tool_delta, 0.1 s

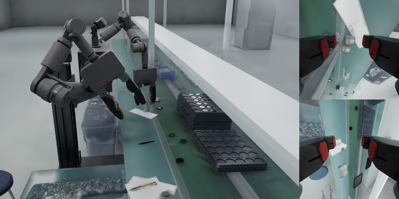R -87 508 1274, 54 83 11, 82 -55 12, 106. L -35 798 2135, -1 99 10, -96 2 -27, 106. Camera 879, 0 34 94, 100 0 0

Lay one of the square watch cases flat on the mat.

R500500500 L500501509500500501500
